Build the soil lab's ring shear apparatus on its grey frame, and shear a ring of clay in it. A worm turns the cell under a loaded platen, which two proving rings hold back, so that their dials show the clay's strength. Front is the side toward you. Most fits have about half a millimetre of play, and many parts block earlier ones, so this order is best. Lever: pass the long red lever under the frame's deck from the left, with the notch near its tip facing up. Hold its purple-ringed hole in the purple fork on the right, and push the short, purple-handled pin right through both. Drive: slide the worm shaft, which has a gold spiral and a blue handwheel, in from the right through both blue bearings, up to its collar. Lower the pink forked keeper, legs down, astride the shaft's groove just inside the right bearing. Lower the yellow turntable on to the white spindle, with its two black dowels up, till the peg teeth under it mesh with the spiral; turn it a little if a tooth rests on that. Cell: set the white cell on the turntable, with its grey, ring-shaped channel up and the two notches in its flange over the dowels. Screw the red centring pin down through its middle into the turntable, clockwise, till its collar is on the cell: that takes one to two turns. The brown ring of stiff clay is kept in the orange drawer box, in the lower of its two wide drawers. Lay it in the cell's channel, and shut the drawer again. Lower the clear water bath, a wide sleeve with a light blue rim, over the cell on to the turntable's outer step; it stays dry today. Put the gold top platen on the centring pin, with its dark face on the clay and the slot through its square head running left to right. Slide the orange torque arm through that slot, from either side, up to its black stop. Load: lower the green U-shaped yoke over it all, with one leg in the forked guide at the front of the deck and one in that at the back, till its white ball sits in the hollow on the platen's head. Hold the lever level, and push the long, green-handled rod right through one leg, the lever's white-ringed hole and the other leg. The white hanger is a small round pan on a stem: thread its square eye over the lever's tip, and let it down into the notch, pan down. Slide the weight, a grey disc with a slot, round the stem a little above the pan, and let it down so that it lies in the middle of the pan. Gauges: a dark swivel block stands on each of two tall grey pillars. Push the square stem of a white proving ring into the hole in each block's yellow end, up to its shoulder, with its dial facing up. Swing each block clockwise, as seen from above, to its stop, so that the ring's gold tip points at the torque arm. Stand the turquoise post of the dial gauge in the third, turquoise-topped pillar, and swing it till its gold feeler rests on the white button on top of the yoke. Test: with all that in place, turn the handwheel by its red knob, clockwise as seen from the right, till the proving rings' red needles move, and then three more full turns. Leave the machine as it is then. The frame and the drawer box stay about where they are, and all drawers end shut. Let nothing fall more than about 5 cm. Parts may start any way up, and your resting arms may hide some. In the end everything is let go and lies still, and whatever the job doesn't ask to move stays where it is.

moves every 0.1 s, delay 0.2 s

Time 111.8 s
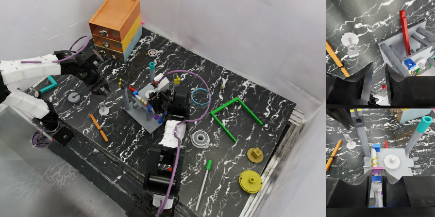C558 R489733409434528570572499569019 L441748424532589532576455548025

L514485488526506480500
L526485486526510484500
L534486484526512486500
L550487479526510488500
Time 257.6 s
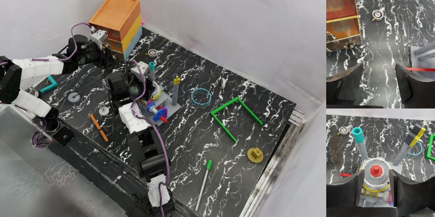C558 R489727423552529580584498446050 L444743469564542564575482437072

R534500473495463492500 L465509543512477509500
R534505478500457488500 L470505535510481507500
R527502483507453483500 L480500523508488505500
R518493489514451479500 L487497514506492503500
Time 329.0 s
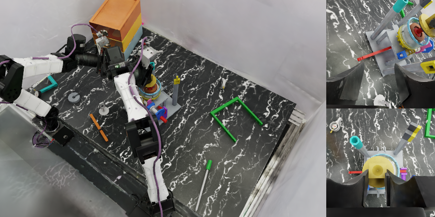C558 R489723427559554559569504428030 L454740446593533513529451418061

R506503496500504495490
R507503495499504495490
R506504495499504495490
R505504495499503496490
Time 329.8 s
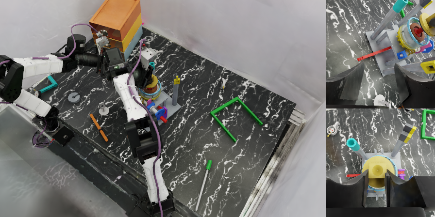C558 R490723426564551558566502425030 L454740446593533513529451418061

hold
R499497502
R499496502
R499495502
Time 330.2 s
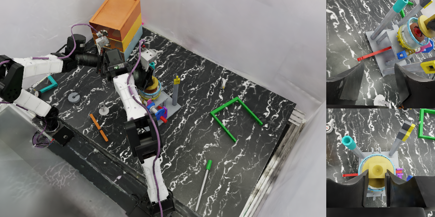C558 R491725425565552556566499425030 L454740446593533513529451418061

R499495502
R499496502
R499497502
hold
hold
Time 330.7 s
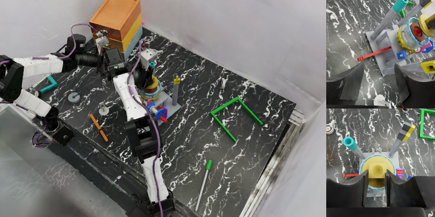C558 R491724426565552556566500425030 L454740446593533513529451418061

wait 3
R499501500
R499502500501499501490
R499503500
R499505500
R499506498
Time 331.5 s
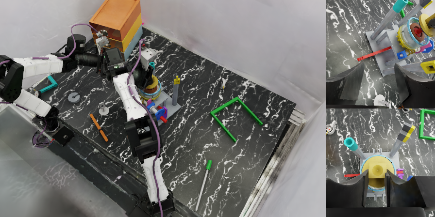C558 R491723426564551557566501425030 L454740446593533513529451418061

R500508497
R500507496
R500508496
R500510496
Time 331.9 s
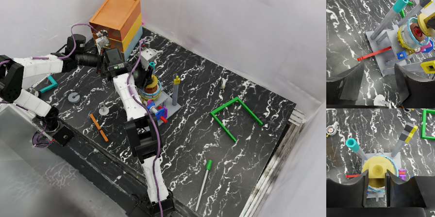C558 R490724427564551558566502425030 L454740446593533513529451418061

R500510496
R500512496
R500515495
R499518495497498500490
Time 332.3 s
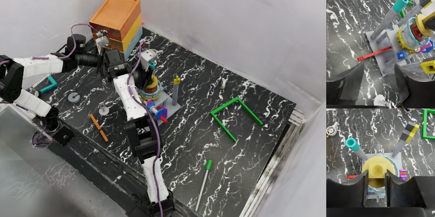C558 R490725427564550558566503425030 L454740446593533513529451418061

R499521494496498500490
R499521494495498500490
R499521494495498500490
R498521494494498500490
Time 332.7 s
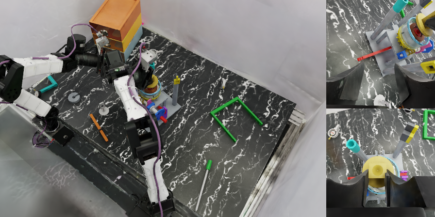C558 R491725427565548559565505425030 L454740446593533513529451418061

R498521494494498500490
R498521494493498500490
R498521494493498500490
R498521494493498500490
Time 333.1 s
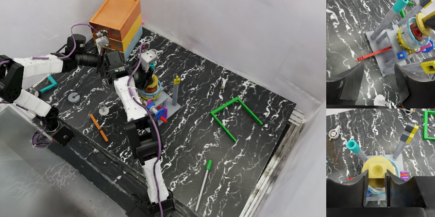C558 R491725428565547560565506424030 L454740446593533513529451418061

R498521494493498500490
R498521494492498501490
R498521494492498501490
R498521494492498501490
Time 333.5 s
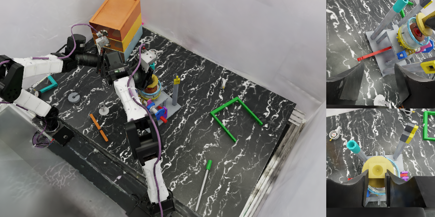C558 R491725427565547560565506424030 L454740446593533513529451418061

R498521494492498501490
R498521494492498501490
R500500500500500500490
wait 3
R500499499498500500490
R500498497497499500490
R500496496495499500490
R499494495494499500490
R499494495493498500490
R499493496495499500490
R500494496497499500490
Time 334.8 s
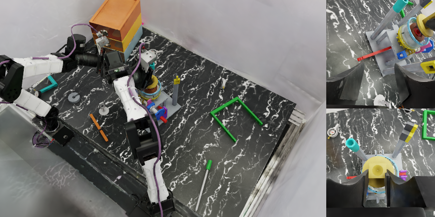C558 R490725427564549559566504425030 L454740446593533513529451418061

R501495498
R501495500
R501495501
R500495500
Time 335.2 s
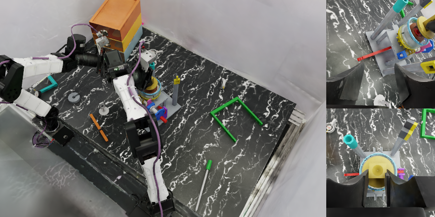C558 R490725426564551558567501426030 L454740446593533513529451418061

R500495500
R500495500
R501495501
R501495501
R501495500
R500495500
R500495500
R500495501
R501495501
R500496501
R500497501
hold
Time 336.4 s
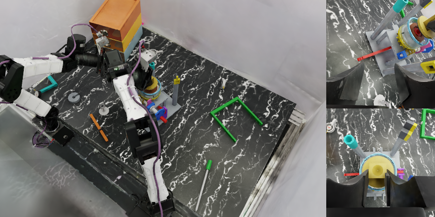C558 R490725426564551558567500426030 L454740446593533513529451418061

hold
hold
hold
hold
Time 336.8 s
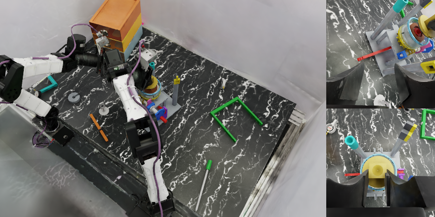C558 R490724426563551558567501426030 L454740446593533513529451418061

R500501500
R501502500
R501502500
R501503500
R500504500
R500505500
R501508500
R501511500
R501511500
R500509499
R500506500
R500505500
R500505500
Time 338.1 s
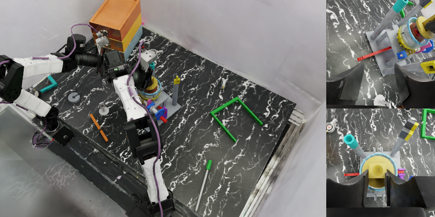C558 R490725426564551558567500426030 L454740446593533513529451418061

R500505500
R500505500
R500503500
hold
R500498500
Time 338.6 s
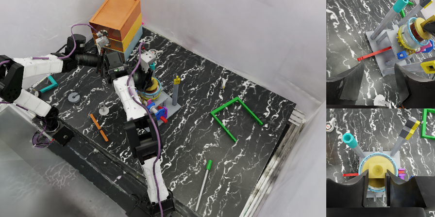C558 R490727426564551558567500426030 L454740446593533513529451418061

R500497500
R500498500
R499497500
R499497500
R499497500
R500497500
R500497500
R500500500
R500503499501501501490
R500506500
R500508500
R500507500
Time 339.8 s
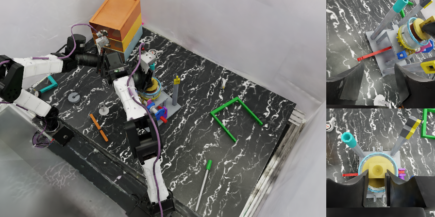C558 R490728426564551558567500426030 L454740446593533513529451418061

R500505500
R500502500
hold
hold
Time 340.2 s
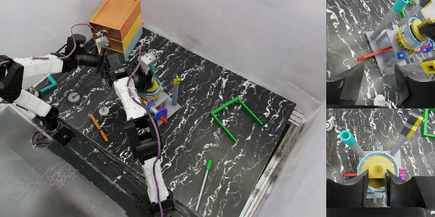C558 R490729426564551558567500426030 L454740446593533513529451418061

hold
hold
hold
hold
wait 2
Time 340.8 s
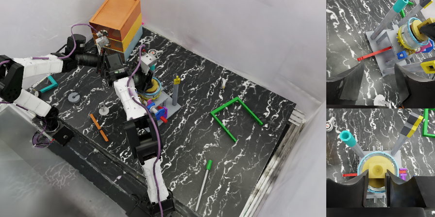C558 R490729426564551558567501425030 L454740446593533513529451418061

hold
R500501500500500500516
R500501500499500500516
R500501500499500500515
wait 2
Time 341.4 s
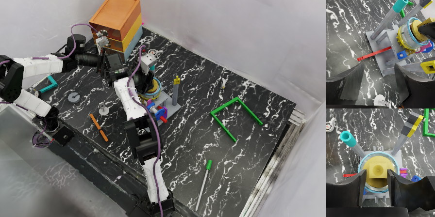C558 R490729426564551558566502425043 L454740446593533513529451418061

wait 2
R497491495
R494481492
R490476490499498500500
R488477488500497500500
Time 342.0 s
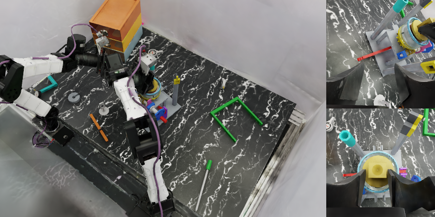C558 R490729425564551557566502425045 L454740446593533513529451418061

R484491482498493501500
R481498477498490502500
R473510468498482504500
R465521464498475505500
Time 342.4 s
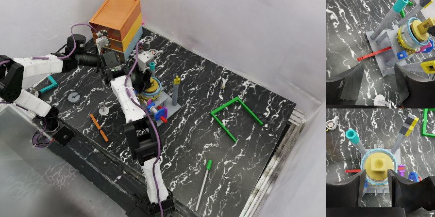C558 R487725423562552559568501427045 L454740446593533513529451418061

R454534463500466506500
R445540466502460507500
R439541469507454507494
R434538472511449508494
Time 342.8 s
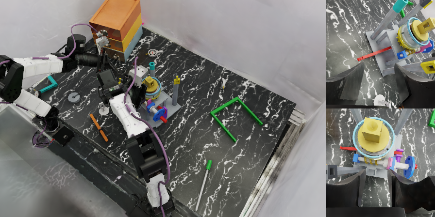C558 R479734408546558567583499444045 L454740446593533513529451418061

R430529476517446508493
R427520480521444508500
R427513483526445507500
R428510484529446506500
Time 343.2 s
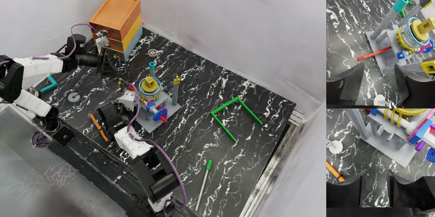C558 R466752393509560580599504485038 L454740446593533513529451418061

R439506484529453505500
R448504486528459505500
R461501489524469505500
R470497490520476505500
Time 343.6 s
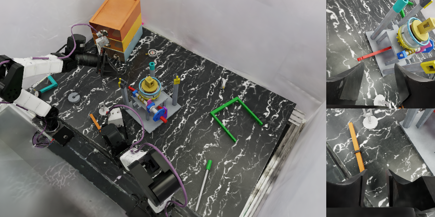C558 R451763384469548582594506533037 L454740446593533513529451418061

R477488495516484505500
R483483499513489505500
R487484501510493504500
R492491500507495503500
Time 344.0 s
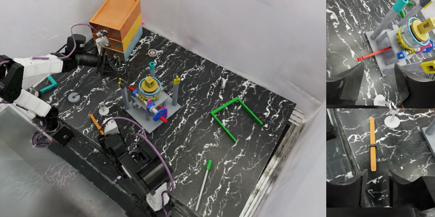C558 R444766381452537579586502551037 L454740446593533513529451418061

R494496498504496501500
R496498497503496501500
R497500497502497500500
R497499498502498500500
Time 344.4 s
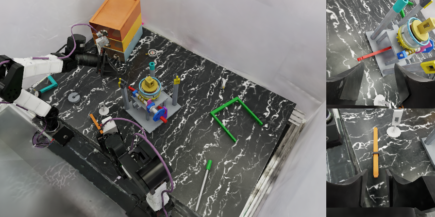C558 R443763382449531580584502554037 L454740446593533513529451418061

R498499500
hold
hold
hold
